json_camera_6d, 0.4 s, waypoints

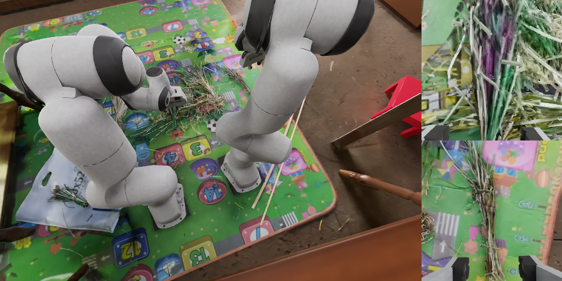R 238 -409 882, 0 37 93, 86 -47 19, 46. L -228 -179 928, 1 37 93, 97 -22 8, 59. Camera 860, 0 -37 -93
{"right": {"position": [0.238, -0.409, 0.882], "rotation": [-0.508, -0.800, 0.318, 0.861, -0.470, 0.193], "gripper": 0.046}, "left": {"position": [-0.228, -0.179, 0.928], "rotation": [-0.234, -0.904, 0.357, 0.972, -0.221, 0.079], "gripper": 0.059}}

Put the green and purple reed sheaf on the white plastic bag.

{"right": {"position": [0.238, -0.409, 0.882], "rotation": [-0.508, -0.800, 0.318, 0.861, -0.470, 0.193], "gripper": 0.046}, "left": {"position": [-0.224, -0.174, 0.943], "rotation": [-0.234, -0.903, 0.359, 0.972, -0.221, 0.079], "gripper": 0.060}}
